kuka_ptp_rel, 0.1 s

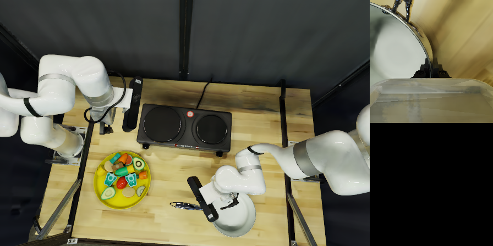R joints 20 6 -43 14 39 -23, -165 -153 62, -13 -8 -99, 84 52 -15, 4. L joints 13 -37 -48 -4 90 12, 44 268 312, -8 9 -99, 100 2 -8, 89. Camera -204 3 1084, 31 1 -95, 7 -100 1

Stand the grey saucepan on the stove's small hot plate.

R: PTP_REL {A1 -0.03, A2 -0.24, A3 -0.10, A4 -0.10, A5 0.36, A6 0.10}
R: GRIP(0.0)
